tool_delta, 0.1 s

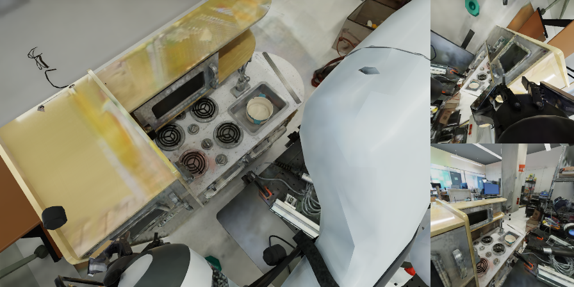R -146 495 -30, -19 90 39, -97 -23 5, 50. Camera 973, 0 95 33, 100 0 0

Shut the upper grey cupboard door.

R494496490504499500538
